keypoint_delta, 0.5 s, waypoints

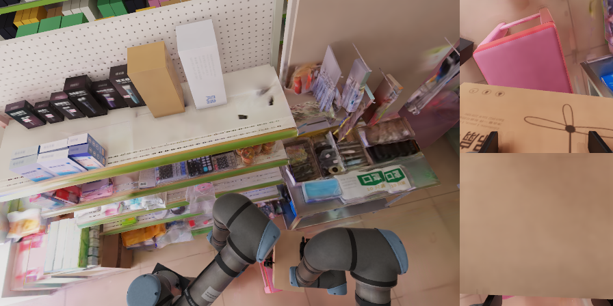R 251 1443 120, -28 96 4, 10 -1 100, 88. L 95 1445 131, 34 94 -3, 10 0 100, 88. Camera 868, -8 89 44, 100 9 0

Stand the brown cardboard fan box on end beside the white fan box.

R492456503503505512497493512 L498454499501491516506506516
